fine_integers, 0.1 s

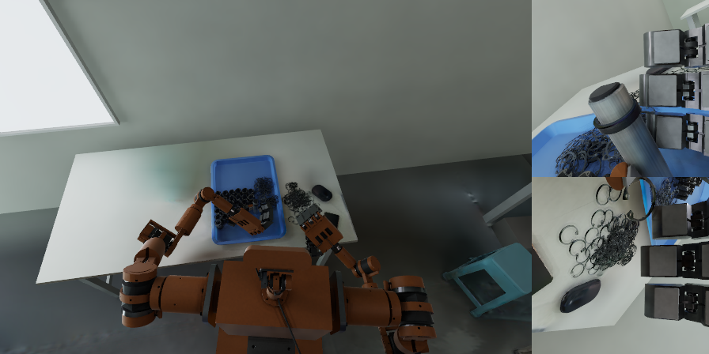R 425 -157 126, 54 -3 -84, -84 9 -54, 32, tips -132 -55 130, -138 -97 125, -108 -119 125, -86 -144 112. L 541 105 66, 98 -17 -10, -15 -97 20, 26, tips -135 63 125, -126 99 122, -98 121 122, -74 144 110. Camera -166 12 1399, 56 4 -83, 6 -100 0
42509,-15685,12633,-18031,19890,-5565,3242,-13196,-5511,12957,-13755,-9703,12524,-10781,-11932,12523,-8564,-14429,11247,54125,10547,6605,21643,294,19150,2619,-13463,6334,12516,-12643,9869,12221,-9843,12098,12168,-7412,14439,11011

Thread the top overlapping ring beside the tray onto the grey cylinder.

42605,-16993,17122,-18053,19923,-5609,3141,-13251,-5443,13000,-13773,-9722,12543,-10853,-11996,12538,-8631,-14492,11262,54044,10516,6349,21628,332,19179,2544,-13434,6273,12582,-12646,9874,12232,-9830,12085,12165,-7401,14428,11009
